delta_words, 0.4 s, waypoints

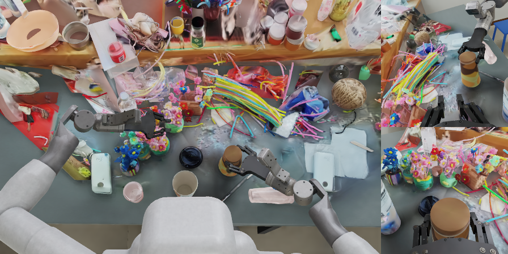R 147 1167 348, -77 30 56, 59 0 81, 63. L -74 1056 415, 95 30 7, 2 17 -98, 22. Camera 1315, 0 93 36, 100 0 0

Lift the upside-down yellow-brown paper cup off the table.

R right 1 up 6 near 1 tipaway 0 close 3 L tipaway 0 close 1
